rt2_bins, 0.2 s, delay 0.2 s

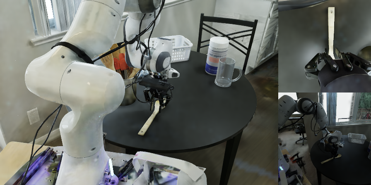R 540 -144 30, -17 5 -98, 25 97 0, 40. Camera -529 -253 828, 82 15 -55, 18 -98 1

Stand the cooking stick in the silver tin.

0 128 128 125 128 128 128 136
